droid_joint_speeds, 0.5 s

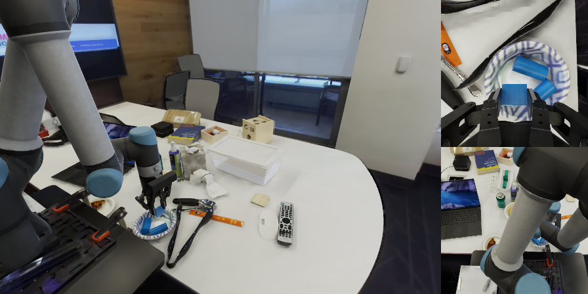R joints -219 -62 146 -174 -90 61, 350 -108 89, 0 0 -100, -99 17 0, 33. Camera -52 -639 641, 75 48 -45, 52 -85 -4

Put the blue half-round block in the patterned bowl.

[0.00, 0.13, -0.01, -0.12, 0.00, 0.00, 1.00]
